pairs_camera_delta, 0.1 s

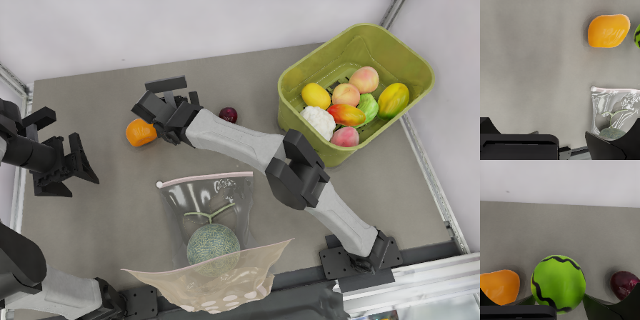R -162 -101 861, -13 -41 90, 98 -19 5, 70. L -365 63 713, 29 28 91, 90 -41 -16, 74. Camera 826, 1 -38 -92

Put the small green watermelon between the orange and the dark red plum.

R: grip=-5 | L: position x=+0 y=+0 z=+0 rotation rx=+0.0 ry=+0.0 rz=+0.1
